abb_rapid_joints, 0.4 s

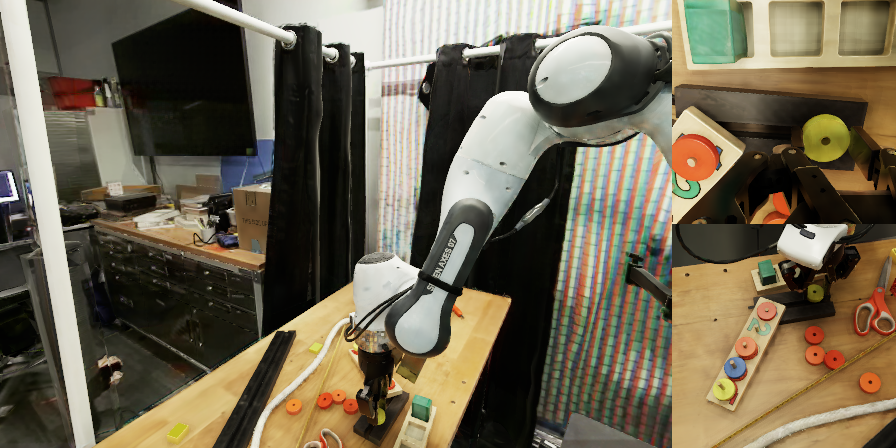R joints -24 32 23 -132 -32 158 11, 498 32 44, -3 0 -100, -27 96 1, 35. Camera 138 476 597, 70 -67 -24, -69 -72 -3
MoveAbsJ [-23.7,32.0,22.8,-132.4,-32.1,158.3,10.6], vmax, fine, tool0;
g_MoveTo 35.2;

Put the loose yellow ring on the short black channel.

MoveAbsJ [-21.4,33.5,20.2,-131.8,-34.4,160.8,12.8], vmax, fine, tool0;
g_MoveTo 0.0;
